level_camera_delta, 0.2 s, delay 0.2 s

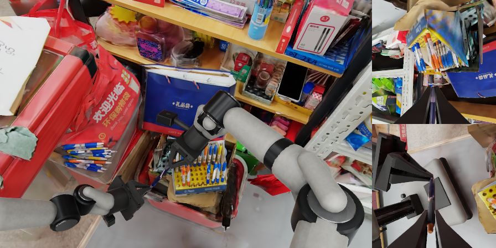R -18 776 312, -55 77 -33, 39 59 71, 8. L -91 859 268, 63 62 46, -58 -1 81, 5. Camera 970, 2 87 49, 100 -2 0

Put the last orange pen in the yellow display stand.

R501498501500500500494 L487490492499498500516
